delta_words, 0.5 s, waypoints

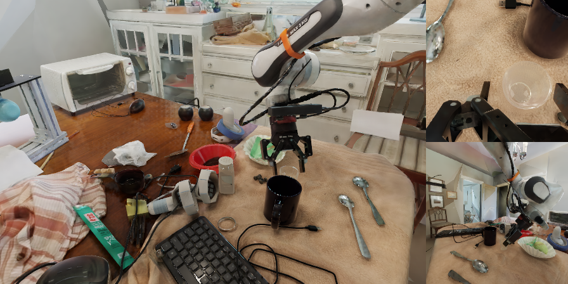R 207 460 597, 7 78 -62, -100 3 -8, 74. Camera 518, -1 51 86, 100 2 0

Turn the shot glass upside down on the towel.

R left 3 down 13 near 9 tipleft 1 close 1
